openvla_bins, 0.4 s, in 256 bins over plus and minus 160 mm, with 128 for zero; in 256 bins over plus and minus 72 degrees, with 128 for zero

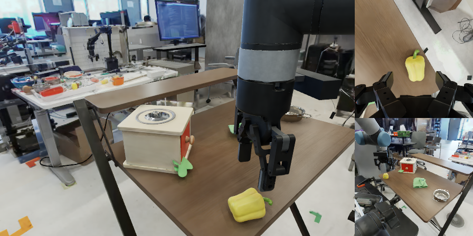R 128 85 372, 3 92 39, 14 38 -91, 71. Camera 322, -4 -92 -39

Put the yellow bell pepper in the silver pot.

128 128 127 129 128 127 215
